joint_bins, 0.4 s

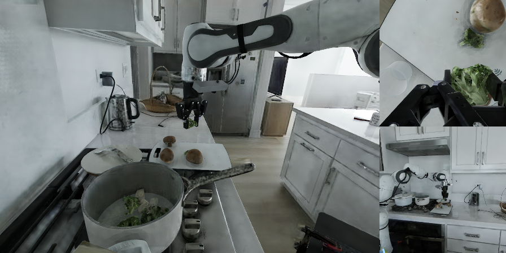R joints 8 19 -2 -84 0 104 14, 659 68 163, 0 0 -100, 15 99 0, 46. Camera 225 584 408, 61 -71 -35, -75 -66 5

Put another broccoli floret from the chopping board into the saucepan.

134 118 131 117 127 133 123 58
